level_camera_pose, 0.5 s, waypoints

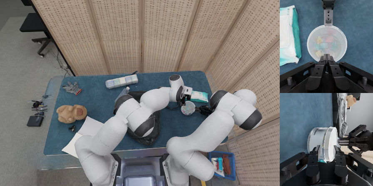R 464 1093 491, -89 34 30, -32 -94 12, 32. L 359 1070 531, 40 90 -14, -33 0 -95, 1. Camera 1160, 0 86 51, 100 0 0
R616773373411534530468406512032 L590768383540590486467500405001

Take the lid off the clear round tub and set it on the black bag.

R615773373411534530468406512028 L590770383540591486467500405000
